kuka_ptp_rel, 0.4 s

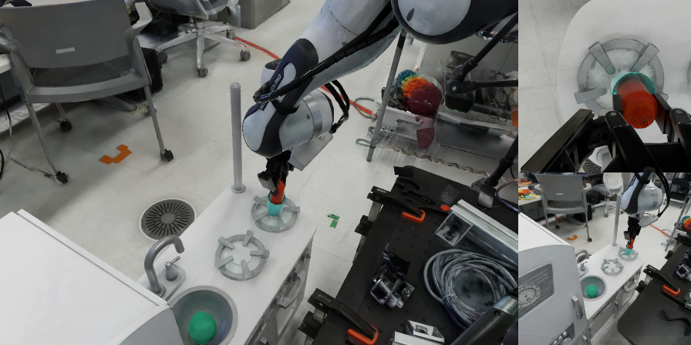R joints -7 65 -8 -92 16 154 -24, 609 -162 118, -2 1 -100, 1 100 1, 34. Camera 264 426 808, 41 -60 -68, -82 -57 0

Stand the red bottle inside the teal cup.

PTP_REL {A1 -0.08, A2 1.65, A3 0.09, A4 1.47, A5 0.12, A6 0.20, A7 0.03}
GRIP(0.0)
